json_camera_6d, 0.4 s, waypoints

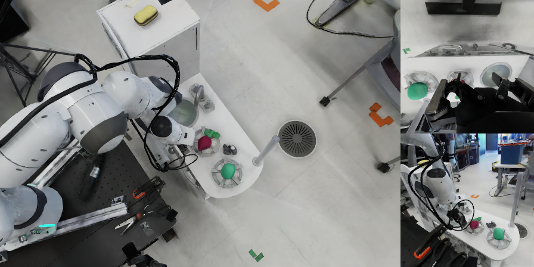R -88 28 1334, 10 15 98, -57 -80 18, 87. Camera 1366, 0 -31 -95
{"arm": {"position": [-0.088, 0.028, 1.334], "rotation": [-0.816, 0.578, -0.005, -0.570, -0.802, 0.177], "gripper": 0.087}}

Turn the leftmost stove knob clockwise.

{"arm": {"position": [-0.099, 0.040, 1.328], "rotation": [-0.826, 0.562, -0.034, -0.559, -0.812, 0.167], "gripper": 0.086}}
